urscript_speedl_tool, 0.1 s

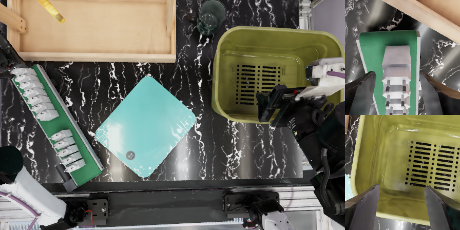R 253 459 56, -8 62 78, 99 0 10, 57. L -457 627 152, -12 97 21, 88 0 48, 56. Camera 741, 4 100 1, 100 -4 0

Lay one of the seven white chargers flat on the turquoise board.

speedl(in_tool([0.000, 0.000, 0.000, 0.00, 0.00, 0.00]), a=5) # right
rq_move(92) # right
speedl(in_tool([-0.007, -0.002, 0.030, 0.02, -0.05, 0.01]), a=5) # left
rq_move(91) # left
